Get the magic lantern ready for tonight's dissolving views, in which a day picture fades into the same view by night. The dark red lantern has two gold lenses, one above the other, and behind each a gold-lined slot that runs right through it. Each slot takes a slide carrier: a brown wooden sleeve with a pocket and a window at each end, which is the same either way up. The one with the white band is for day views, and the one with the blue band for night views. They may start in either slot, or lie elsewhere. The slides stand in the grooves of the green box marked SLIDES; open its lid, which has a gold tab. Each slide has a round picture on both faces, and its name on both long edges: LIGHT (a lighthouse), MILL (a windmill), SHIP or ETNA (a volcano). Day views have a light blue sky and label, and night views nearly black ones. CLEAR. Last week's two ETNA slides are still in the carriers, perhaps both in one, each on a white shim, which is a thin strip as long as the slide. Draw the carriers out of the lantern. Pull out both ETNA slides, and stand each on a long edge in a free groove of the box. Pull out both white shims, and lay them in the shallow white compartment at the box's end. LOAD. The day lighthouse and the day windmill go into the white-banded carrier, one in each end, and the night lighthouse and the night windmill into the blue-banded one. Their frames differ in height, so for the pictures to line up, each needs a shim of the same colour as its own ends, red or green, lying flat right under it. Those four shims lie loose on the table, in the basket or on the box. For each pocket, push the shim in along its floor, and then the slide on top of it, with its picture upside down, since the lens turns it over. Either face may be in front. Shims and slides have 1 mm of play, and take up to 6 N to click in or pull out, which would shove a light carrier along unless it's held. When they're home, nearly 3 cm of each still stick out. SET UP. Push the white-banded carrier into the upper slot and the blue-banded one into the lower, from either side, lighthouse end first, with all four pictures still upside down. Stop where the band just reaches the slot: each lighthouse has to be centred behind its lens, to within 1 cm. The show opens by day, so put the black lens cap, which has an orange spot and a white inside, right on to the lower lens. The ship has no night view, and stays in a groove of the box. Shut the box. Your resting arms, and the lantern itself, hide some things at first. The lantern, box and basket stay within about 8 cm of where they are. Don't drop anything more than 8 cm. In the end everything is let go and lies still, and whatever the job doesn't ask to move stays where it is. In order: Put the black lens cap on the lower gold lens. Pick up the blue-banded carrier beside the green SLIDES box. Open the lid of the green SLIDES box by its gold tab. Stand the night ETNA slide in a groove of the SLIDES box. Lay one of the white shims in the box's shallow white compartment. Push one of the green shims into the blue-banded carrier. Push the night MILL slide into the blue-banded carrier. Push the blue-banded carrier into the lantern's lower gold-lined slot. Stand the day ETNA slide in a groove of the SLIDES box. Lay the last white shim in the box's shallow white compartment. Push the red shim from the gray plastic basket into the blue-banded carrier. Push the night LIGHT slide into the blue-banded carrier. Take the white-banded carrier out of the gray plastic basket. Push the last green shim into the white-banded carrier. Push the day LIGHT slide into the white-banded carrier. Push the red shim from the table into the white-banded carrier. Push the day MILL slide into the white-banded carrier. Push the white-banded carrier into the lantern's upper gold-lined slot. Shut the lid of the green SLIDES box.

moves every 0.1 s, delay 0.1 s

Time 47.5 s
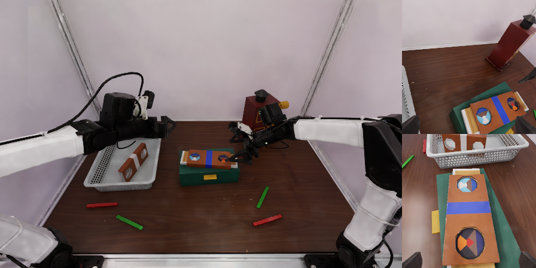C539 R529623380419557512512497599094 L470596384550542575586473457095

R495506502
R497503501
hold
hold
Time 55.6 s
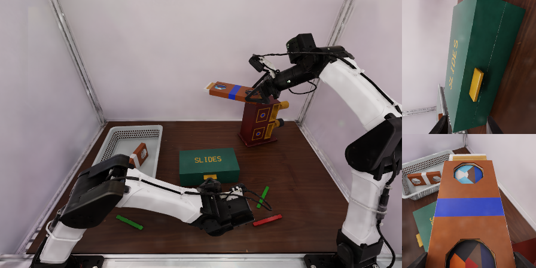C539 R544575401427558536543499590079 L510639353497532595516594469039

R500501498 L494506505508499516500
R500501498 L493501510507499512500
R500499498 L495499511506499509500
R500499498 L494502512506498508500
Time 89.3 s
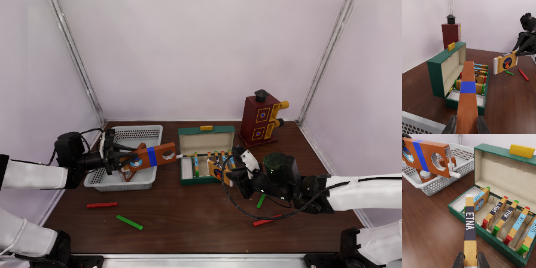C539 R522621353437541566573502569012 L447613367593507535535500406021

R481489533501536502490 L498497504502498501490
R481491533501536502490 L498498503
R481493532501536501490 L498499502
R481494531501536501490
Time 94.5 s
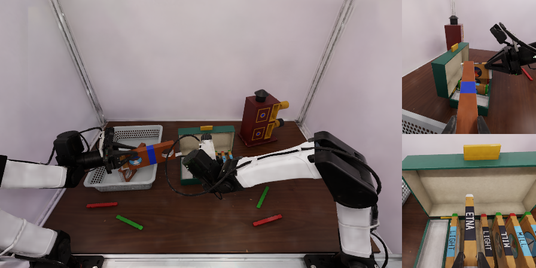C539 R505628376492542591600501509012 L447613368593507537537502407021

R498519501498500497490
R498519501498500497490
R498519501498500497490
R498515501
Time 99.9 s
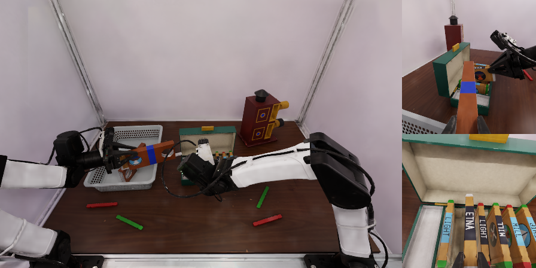C539 R507632372498548588599488509012 L447613368593507537537502407021

R492478507505502512490
R492480508505502511490
R492483508505502511490
R492485509505502511490
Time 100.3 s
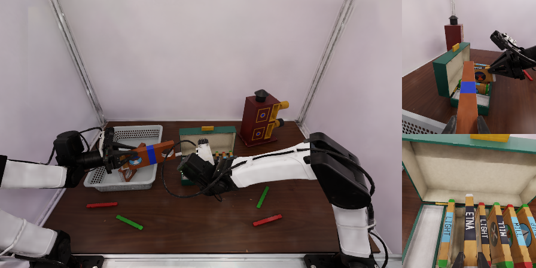C539 R506632372497549587599489509012 L447613368593507537537502407021

R492485509505502510490
R492483509505502511490
R492479508505502511490
R492477508506502511490
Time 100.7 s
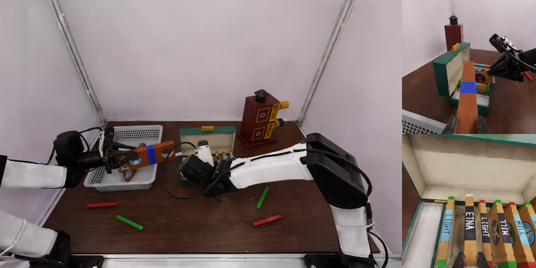C539 R506634373498549587599488509012 L447613368593507537537502407021

R492477508506502511490
R492477508506502511490
R493478507505502510490
R495480506505502508490
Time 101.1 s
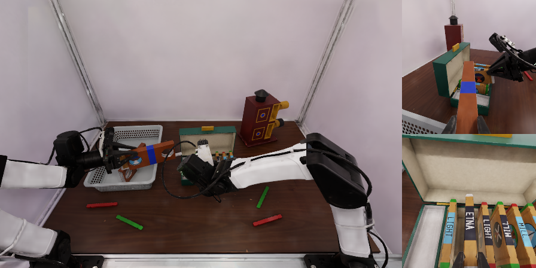C539 R505633373496548588599492509012 L447613368593507537537502407021

R497482504504501506490
R498484503503501505490
R499486502503501504490
R501488501502501502490
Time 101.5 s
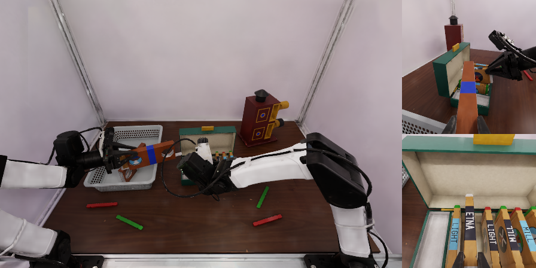C539 R504632374494546589600496508012 L447613368593507537537502407021

R501490501
R501493500
R501497500
hold
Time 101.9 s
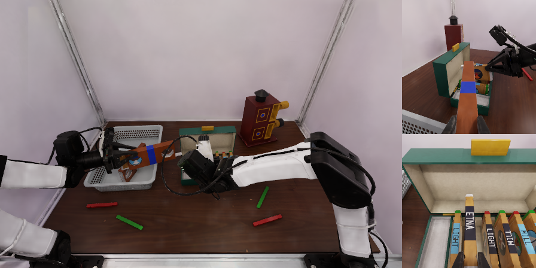C539 R504629375494544589600498508012 L447613368593507537537502407021

hold
hold
R505492493
R509483486499501498490
R508477484499501500490
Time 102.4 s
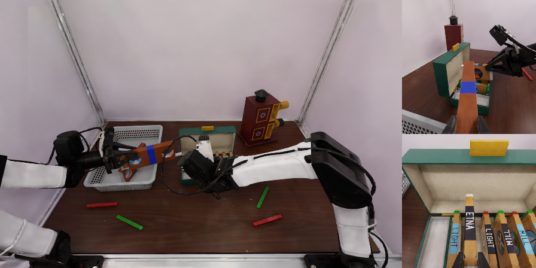C539 R505628374495545589600497507012 L447613368593507537537502407021

R505477484500500501490
R497489489500499502490
R493503494500498501490
R494514499
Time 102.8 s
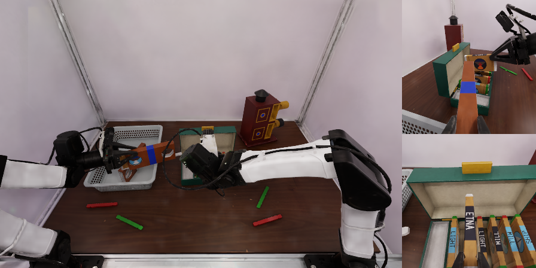C539 R507620372495543590600500506012 L447613368593507537537502407021

R496518501
R496521501
R498526501499499497490
R499530500498498495490
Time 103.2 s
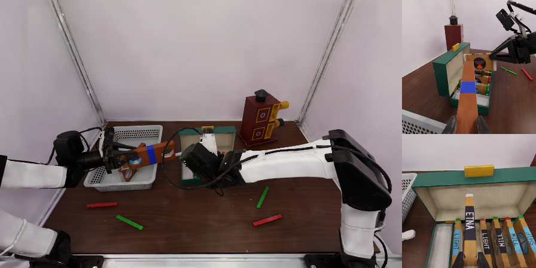C539 R506619373493542591600504506012 L447613368593507537537502407021

R500534501497498494490
R501536501497498493490
R501535501497499493490
R501534500497498493490
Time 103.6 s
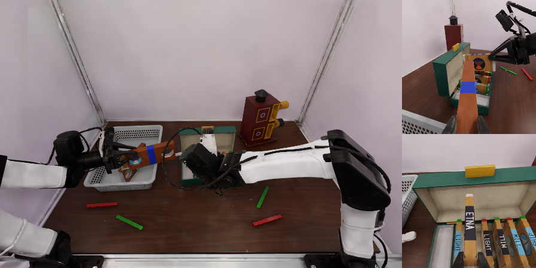C539 R506620373493541591600504506012 L447613368593507537537502407021

R501531499497498493490
R501529499497498493490
R501529499497498493490
R501528499497498493490
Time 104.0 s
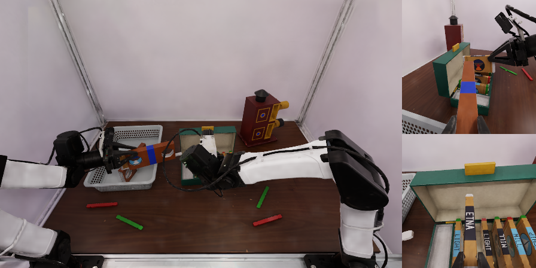C539 R506621373493541591600503506012 L447613368593507537537502407021

R501526499497499494490
R500518499497499496490
R499507499
hold
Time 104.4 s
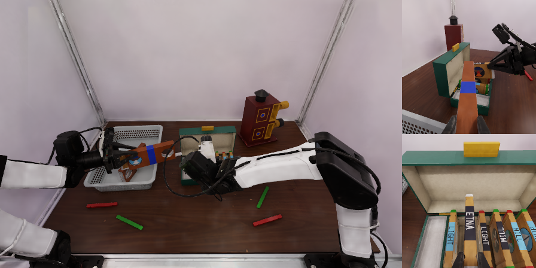C539 R506628373496544590600497506012 L447613368593507537537502407021

R499499499
R499499499
R499498499
R500498499
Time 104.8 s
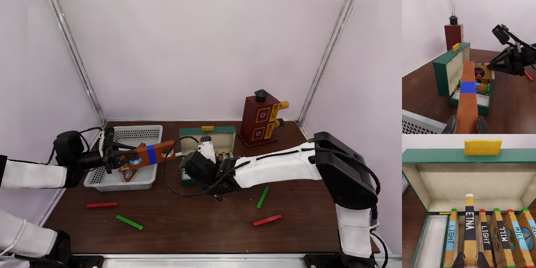C539 R506629373495544590600498507012 L447613368593507537537502407021

R500498500
R500497500
R500497500
R501497500
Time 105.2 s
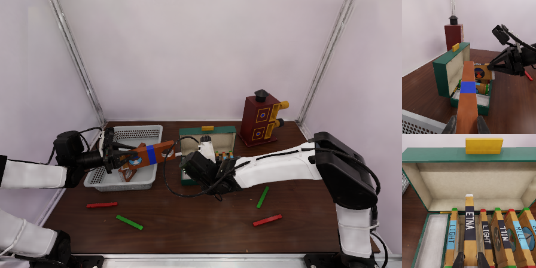C539 R506629373495545589600498507012 L447613368593507537537502407021

R500497500
R500497500
R500497500
R500496500
R500496500
R500497500
R499497500
R498499502
R497501504501499502490
R497501504
R497504505
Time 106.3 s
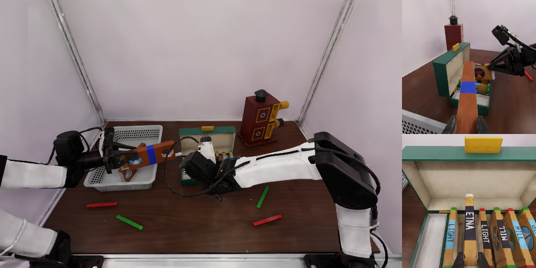C539 R506629373495545589600498507012 L447613368593507537537502407021

R497508505
R497510504
R499513503
R500517503
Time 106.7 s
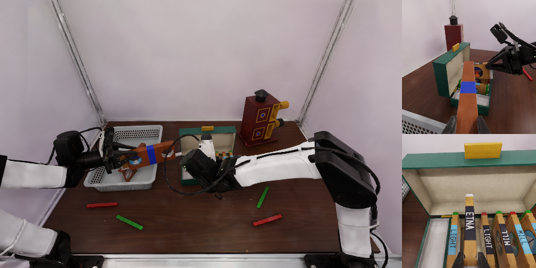C539 R506628375494543590600501507012 L447613368593507537537502407021

R500520503499499497490
R499518502499499497490
R499517501499499497490
R498517500499499497490
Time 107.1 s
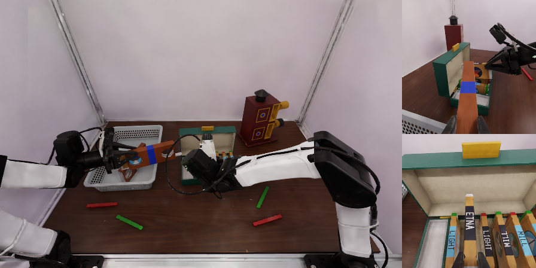C539 R506628375494543590600501506012 L447613368593507537537502407021

R498517500499499497490
R498517500499499497490
R498517500499499497490
R498519501499499497490
R498517502
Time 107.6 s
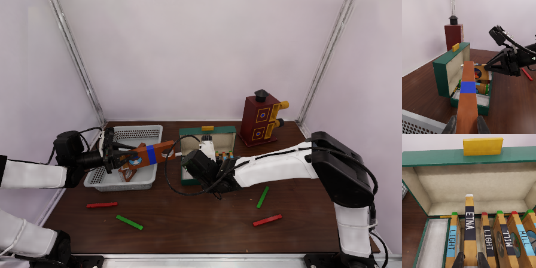C539 R506631376494544590600500507012 L447613368593507537537502407021

R498511502
R499507502
R499506502
R500507502
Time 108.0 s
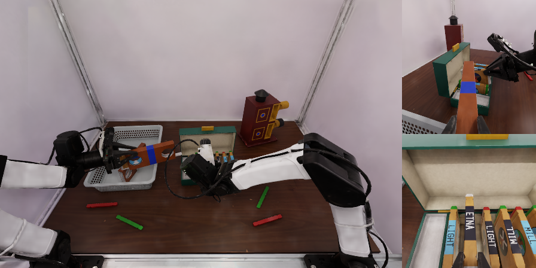C539 R505634376494544589600499507012 L447613368593507537537502407021

R500509504501500500490
R500509506
R499505506504500501490
R498502506506500502490
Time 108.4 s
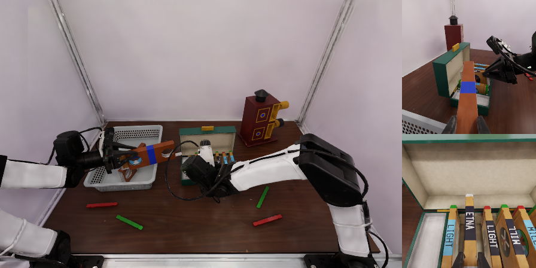C539 R505636377494544590600499507012 L447613368593507537537502407021

R497503503509500503490
R497502501512501504490
R498503499511501503490
R499503499510502502490
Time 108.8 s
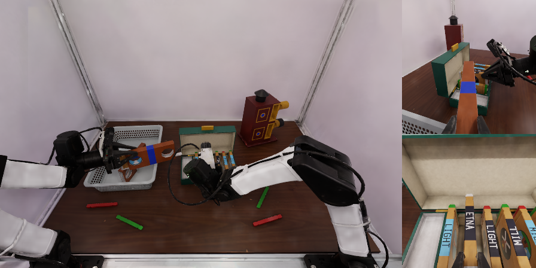C539 R506639378493537593600500508012 L447613368593507537537502407021

R499503498508502502490
R500501498507502501490
R500503498505501501490
R500504498504501501490
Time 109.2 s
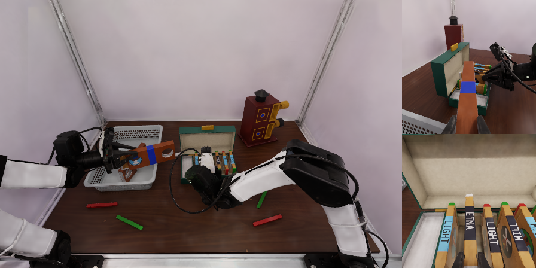C539 R506640377493532595600500507012 L447613368593507537537502407021

R500506497504501500490
R500507497503501500490
R501508497
R501509497501500499490
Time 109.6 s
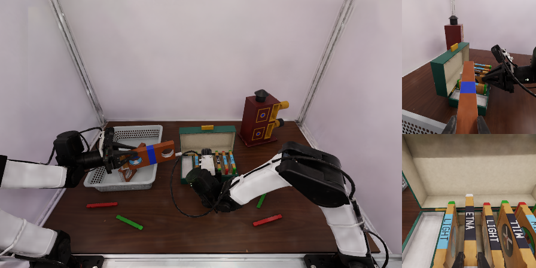C539 R506642377493530595600500507012 L447613368593507537537502407021

R501508496501500498490
R502509496
R502509496501500497490
R501508496501500497490
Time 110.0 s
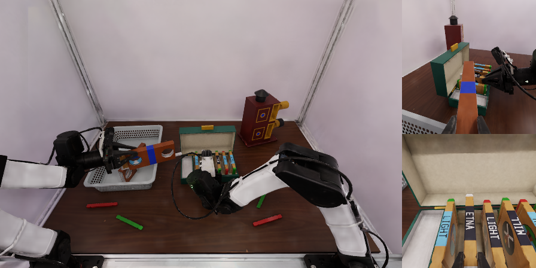C539 R506643377493528596600501507012 L447613368593507537537502407021

R501508496500500497490
R501507496500500497490
R502506497499500497490
R502506496499500497490
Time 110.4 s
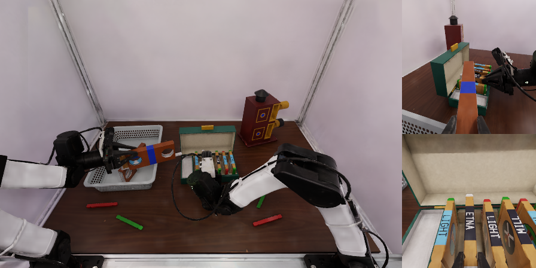C539 R506644377493528596600501507012 L447613368593507537537502407021

R502506497499500497490
R502506497500500497490
R502506497500500497490
R502505497
R502502499
R501501499
R501501499
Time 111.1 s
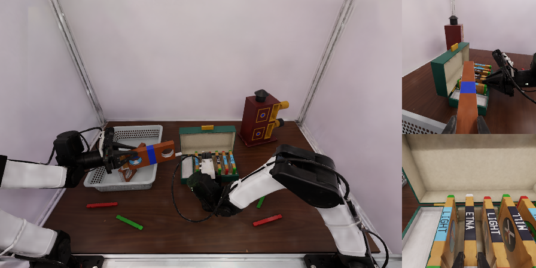C539 R506645376493528596600500508012 L447613368593507537537502407021

R501501499
R502501499
R501501499
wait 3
R501500500500501500515
R501500500500501500515
R502498497499501499514
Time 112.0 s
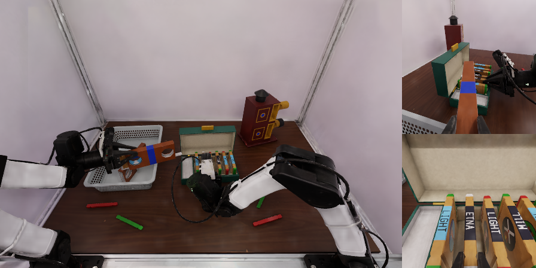C539 R507646375494529596600496507025 L447613368593507537537502407021

R500493496
R496478488500496502500
R492464482500492504500
R491460483500492505500
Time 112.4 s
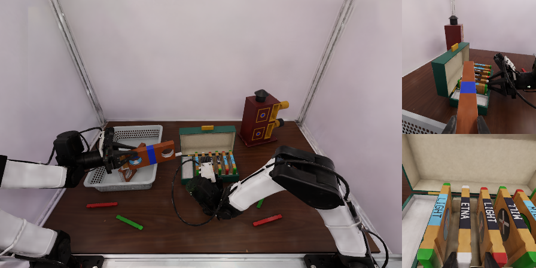C539 R508647372495531595599490509026 L447613368593507537537502407021

R489446490502487509500
R488439498503482513500
R490447501502482513500
R486448503503478514500
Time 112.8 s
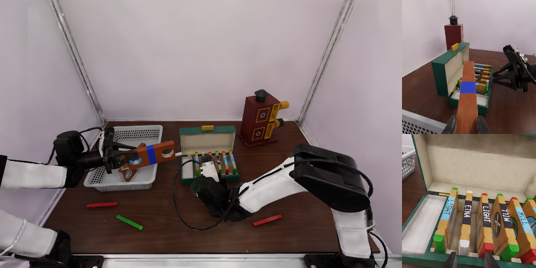C539 R509638367484532593597488521026 L447613368593507537537502407021

R483451506503474515500
R486458505503470513500
R485458503503468514500
R481455501504466515500
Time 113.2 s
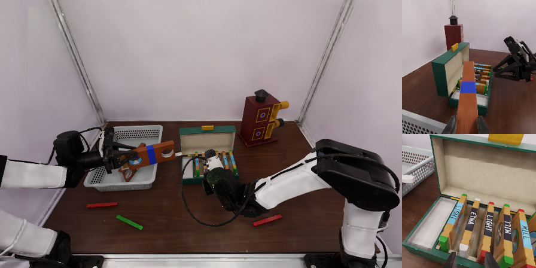C539 R510635368466534587591490539026 L447613368593507537537502407021

R479454498505464516500
R479455497505466515500 L507487498500505503490
R480457495506467515500 L513474496499510506490
R480457494506470515500 L517464494499514508490
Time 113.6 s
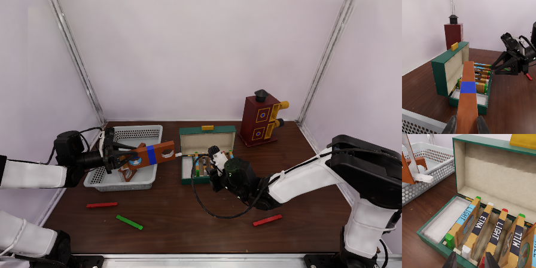C539 R509634369444536575579495561026 L447611369593509536536501407021

R482456493506469515505 L523459490499518511490
R485455493507468515505 L527468484495522513490
R486454494507474515500 L521487482491518510490
R487454492508472515500 L523497484489519510490
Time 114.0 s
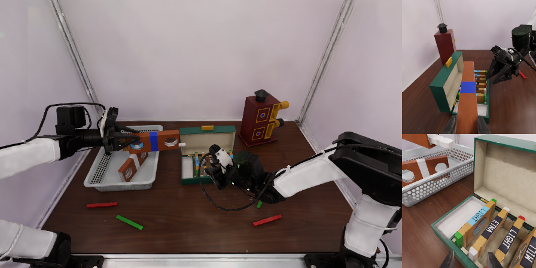C539 R509634369429536561565499576031 L453595370596517523521512403021

R486454490508470515500 L524502486488519510490
R488454491508474514500 L521502488490517508490
R490454493508473514500 L513502487493511505490
R489454492508470514500 L505505485494506503490
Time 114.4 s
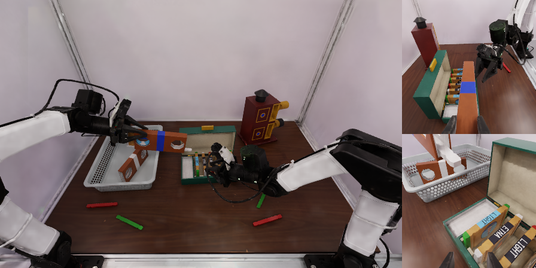C539 R508633368418535546550502587031 L459594370596526508506508400021

R489453492508466514500 L502504487495504501490
R491453495509464514500 L502501491497503500490
R489459494507464512500 L503499493497503500490
R490468492505464510500 L503498494497502500490
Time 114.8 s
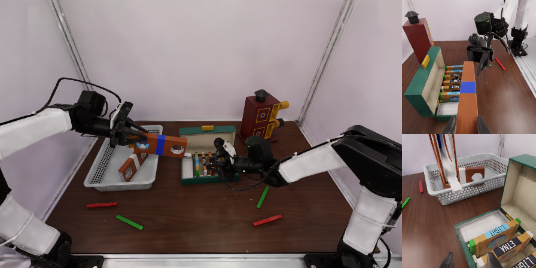C539 R507627368407528525527503596031 L459596368596528506505505400021

R486472491505471509500 L503498495498502499490
R484472490505478509500 L503497497
R484472490506484508500 L502497499
R485471493506488508500 L501498499
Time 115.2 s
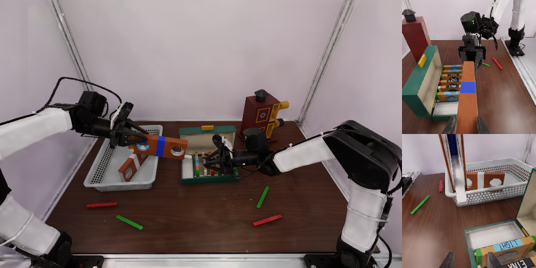C539 R505627368404527509511505599031 L459596366596529504503503400021

R484470495507489509500 L501498500
R484470495506490509500 L500498500
R484472496506490509500 L500498500
R485470496506491509500 L501498500
